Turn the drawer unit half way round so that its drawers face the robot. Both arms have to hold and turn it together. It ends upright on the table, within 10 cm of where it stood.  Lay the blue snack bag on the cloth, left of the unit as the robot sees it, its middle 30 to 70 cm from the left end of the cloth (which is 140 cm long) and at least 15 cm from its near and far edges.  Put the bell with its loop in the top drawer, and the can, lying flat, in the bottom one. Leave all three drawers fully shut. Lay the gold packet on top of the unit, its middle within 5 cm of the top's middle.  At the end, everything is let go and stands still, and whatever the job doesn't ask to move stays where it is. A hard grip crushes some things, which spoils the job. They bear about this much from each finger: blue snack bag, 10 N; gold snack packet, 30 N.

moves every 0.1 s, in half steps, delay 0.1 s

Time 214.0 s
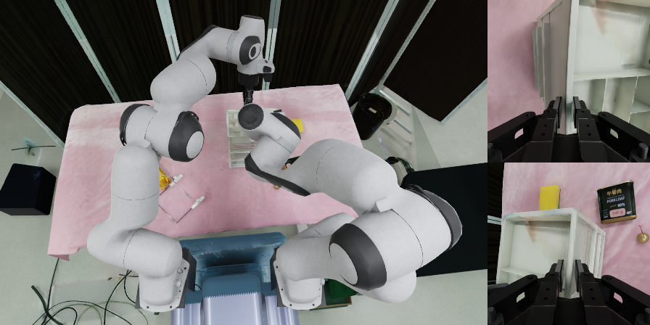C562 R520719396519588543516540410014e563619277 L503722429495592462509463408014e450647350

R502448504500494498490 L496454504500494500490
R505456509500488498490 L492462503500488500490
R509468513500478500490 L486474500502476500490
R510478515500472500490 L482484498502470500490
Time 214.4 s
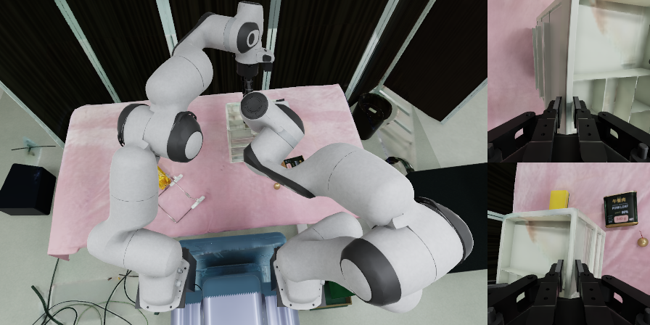C562 R522710398516588544524540411014e567621273 L502713429498592462517462409014e448645348

R514492520500464500490 L478496496502464500490
R514496522502462500490 L479502494502462500490
R516496524502462500490 L481502494502460498490
R514496524500462500490 L481500492502462498490
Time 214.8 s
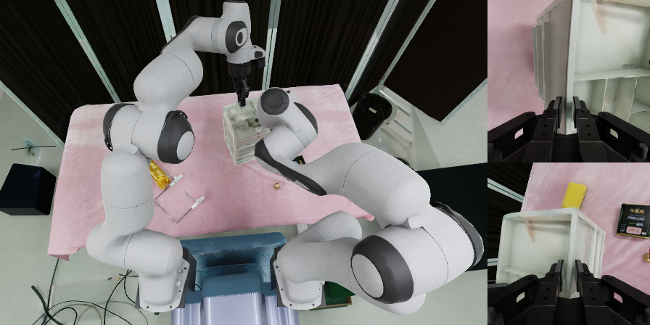C562 R525710402504588547547540421014e573622273 L498713426509592463541462417014e444638343

R511494527500462500490 L481500492502462500490
R509496529500462502490 L483500492502462500490
R509496531500462500490 L485500490504460500490
R507496531500460500490 L485502488502460500490
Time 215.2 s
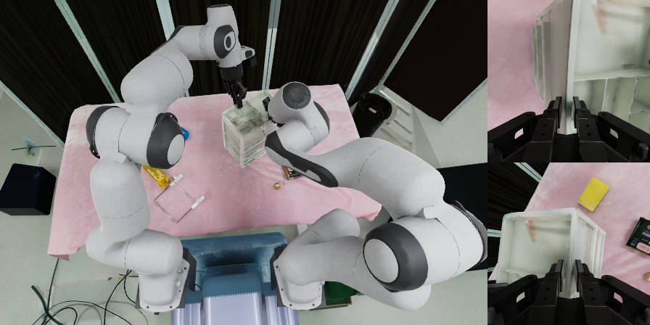C562 R527710408490588546567540438014e579623278 L495713423519592466563462432014e440632336

R505496531500460500490 L487502489502460500490
R505496531500460500490 L489500489502460500490
R503496532500462500490 L489500489504460500490
R501494532500462500490 L491500487504460500490
